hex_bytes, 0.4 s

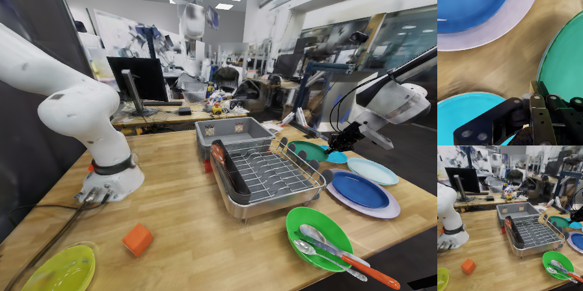R 552 389 553, -43 90 10, -87 -44 23, 2. Camera 469, 1 55 84, 100 -2 0

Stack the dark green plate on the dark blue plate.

8067FD804800800800FFA
